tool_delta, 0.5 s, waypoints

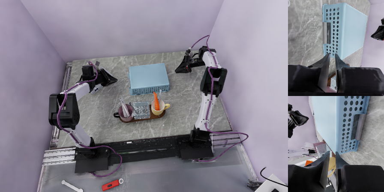R 215 813 635, -88 45 17, 47 88 7, 14. L -209 816 564, 57 52 64, 60 -79 10, 14. Camera 940, -1 88 47, 100 2 0

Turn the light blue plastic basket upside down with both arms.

R499505502500499501501 L499497502501499500501
